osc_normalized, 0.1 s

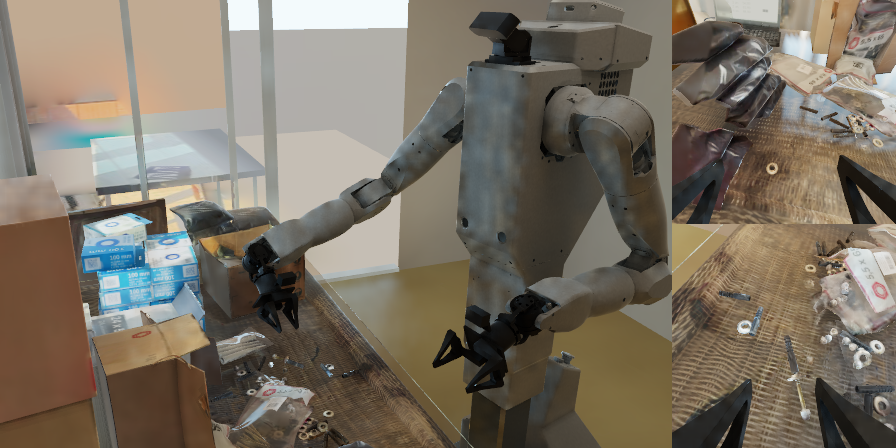R 538 -259 89, 0 80 -60, 99 7 9, 50. L 444 234 185, 93 -3 -36, -2 -100 3, 89. Base. Head -24 52. Camera 1199 950 867, -52 -78 -34, -83 56 0

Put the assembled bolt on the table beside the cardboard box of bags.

[0.032, -0.001, -0.029, -0.056, 0.029, 0.082, -0.11, 0.000, 0.000, 0.000, 0.000, 0.000, 0.000, -0.99, 0.000, 0.000, 0.000, 0.000, 0.000]
